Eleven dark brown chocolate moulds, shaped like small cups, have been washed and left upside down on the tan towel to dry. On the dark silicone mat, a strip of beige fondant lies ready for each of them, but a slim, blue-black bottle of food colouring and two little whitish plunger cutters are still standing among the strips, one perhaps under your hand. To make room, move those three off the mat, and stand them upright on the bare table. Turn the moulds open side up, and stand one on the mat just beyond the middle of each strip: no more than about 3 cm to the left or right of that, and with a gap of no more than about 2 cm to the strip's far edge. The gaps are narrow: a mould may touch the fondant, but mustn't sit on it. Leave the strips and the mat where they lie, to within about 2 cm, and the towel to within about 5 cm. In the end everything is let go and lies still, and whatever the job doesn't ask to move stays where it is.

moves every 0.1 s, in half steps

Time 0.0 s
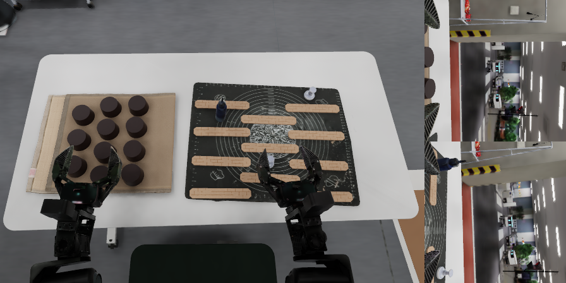C568 R546672321488508599599507511094e554646173 L426670321503500600600500497094e439648174

R500504500497500500462 L508500503497502500472
R500508497493500498462 L518500508494502502472
R500508497489498496466e548494497 L539496514490504504475e458496497
R500508497486498496482e568494499 L554496519484506503486e443496502
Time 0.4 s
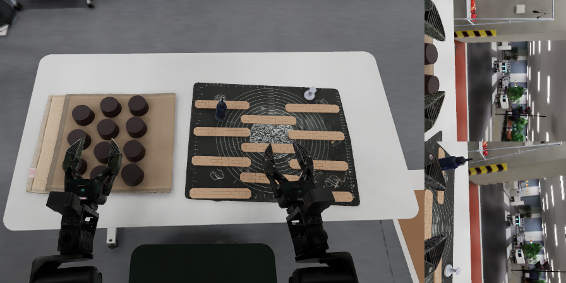C568 R547675321489515598599506511059e559645173 L430671323504507600600501496068e435648175

R495506497483496496495 L569494522483512505500
R493506495483496496500 L569492524484510503500
R497504497483498496500e553494509 L565488526486508505500e460508530
R502506499483498496500e564494516 L565488526486508505500e449508539
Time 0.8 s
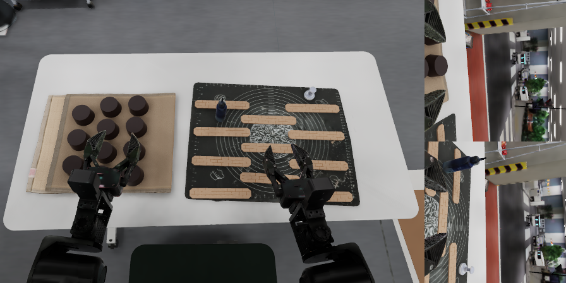C568 R546678320488529595599505511057e568644174 L443671328509520598599503490066e428649179

R494502500485494495500 L568488526486512505500
R496502498485496498500 L568488526486510502500
R500502500485498498500e537500524 L563488527486508502500e482516564
R503502500485498495500e542500530 L566488527484508503500e480516574
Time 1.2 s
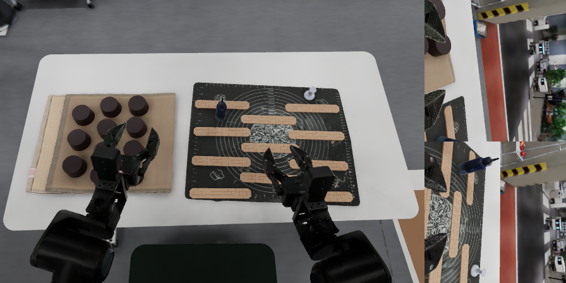C568 R546681319487541590599504513057e575645178 L456672332514533593599504484066e425652189

R497504500485496495500 L566486527486510505500
R497504500483498496500 L568484529487508503500
R501502502485498495500 L565488528484508503500
R501500504486498496500e516510539 L566488527484508503500e515508593
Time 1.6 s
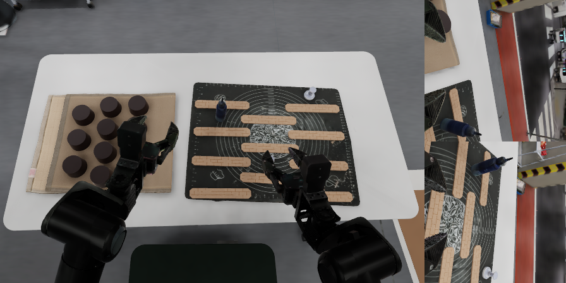C568 R546683318486552584599503514057e577646183 L467672336517544588598505478066e427655203

R501502502485498498500e516510542 L565484528487508503500e515502596
R503502503485498495500 L562492528486510505500
R503502503485498495500 L563492527484508503500
R498502504485498498500 L563492530484508503500
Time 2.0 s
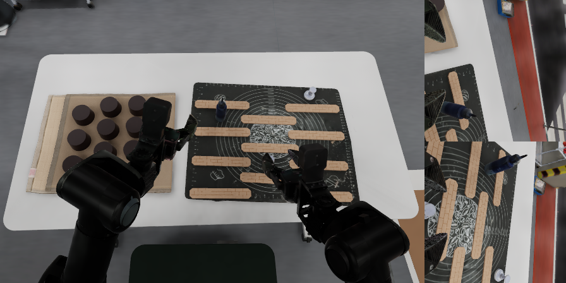C568 R546686317487565575599501516057e578649193 L481671341521556580596504472066e434655223

R500502503485498498500 L565492528483508505500e538480592
R500502503486498496500 L562494528483506505500e537474590
R501504504483500496500e496508556 L559492531486508505500
R500506503483500496500e497508561 L561496527483508505500
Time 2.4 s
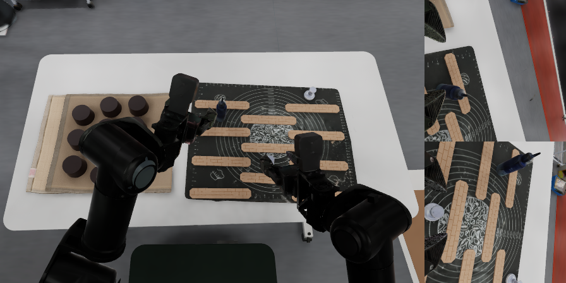C568 R546688316488574566599501517057e576652204 L493670346523566571594503466066e442650240

R505504506485498495500 L558496524483508505500
R501508502485498498500 L547496526484506506500
R500502506492500499500 L524498516490504504500
R503504503490500498500 L520498514490504504500
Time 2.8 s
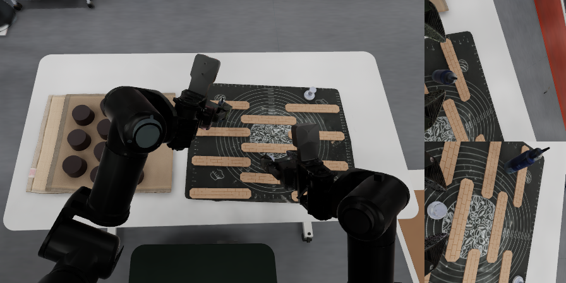C568 R546689316489580559598500518057e575652213 L502670349524574563593502462066e444642254

R502510499485498498500 L525502510486506505500
R505508503490498498500 L513498512490504504500
R501508502490498498500 L511498509491504502500
R499510496487498498500e525486534 L517502507489504502500e496462538
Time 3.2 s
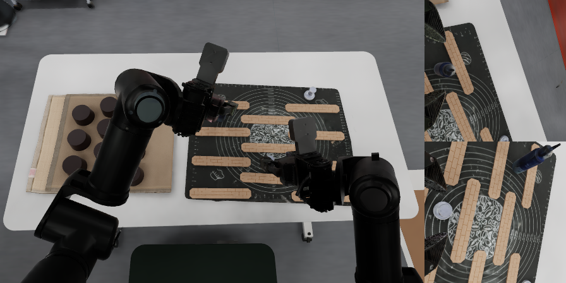C568 R546691315490585552598500519057e580650220 L506670350526579556591499459066e444635261

R501506502493500498500 L509500508493502504500
R503508500 L502500509
R499510498e534484499 L510502505
R500510497499500498500e545478500 L515500505e485480519
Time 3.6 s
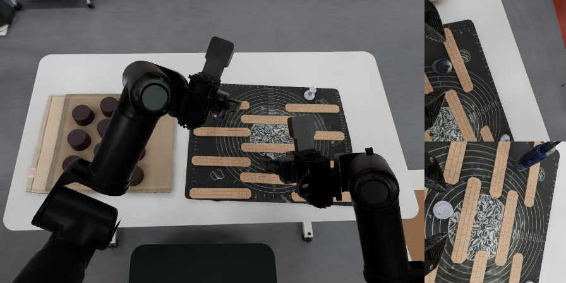C568 R546692316490586550598500518057e584648222 L508670351525580554591500458066e444632264

R501512492 L514500507e479476521
R498512494 L505504509
R500510497e531482502 L507502505498502501500
R499504498e531482505 L504500502
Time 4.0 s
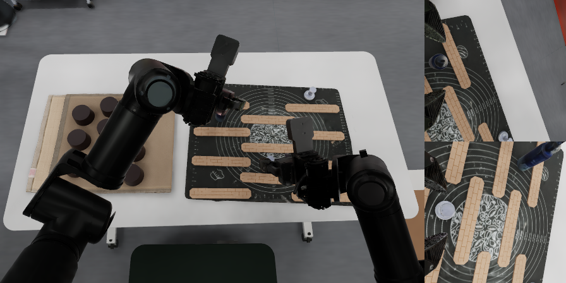C568 R546694315491586550598500518057e590645221 L510670352525581553591499458066e442629267

R500502497 Le491492508
Le491494505
L496502501
hold
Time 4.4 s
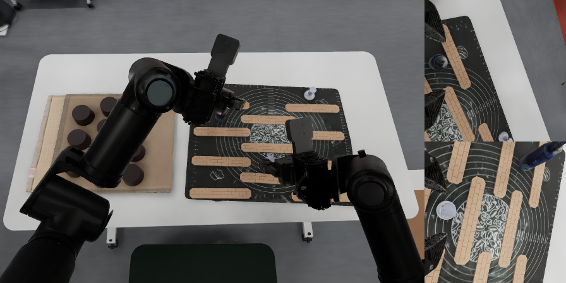C568 R546694315491586549598500519057e591644222 L510670353525581553591500458066e441628268

hold
hold
hold
hold
hold
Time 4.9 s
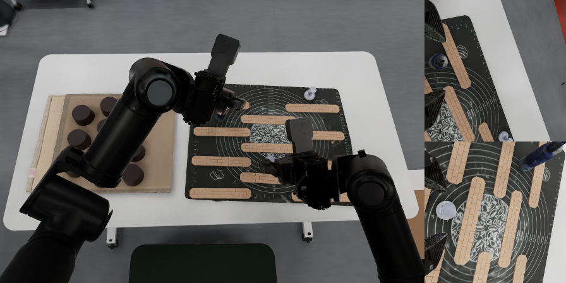C568 R546694315491586549598500519057e592644222 L510670353525581553591499458066e441628268

R498500507 L498500507
R496500514 L496500514
R495512518e518484524 L494510521
R493526522e523482523 L496520522e476476518
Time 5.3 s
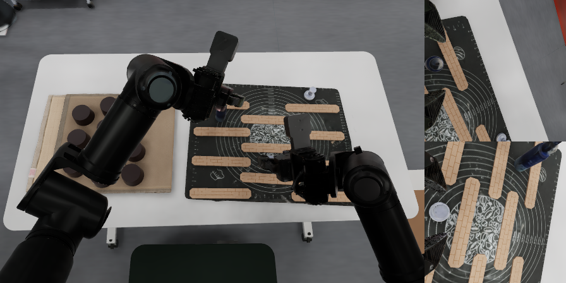C568 R545695318490586550598500519057e593643224 L510671355526581553591499458066e440626269

R501540510 L495538512e471482512
R498544501 L491548505
R502534496497498500460 L497554497
R502524496497500500460 L502554496
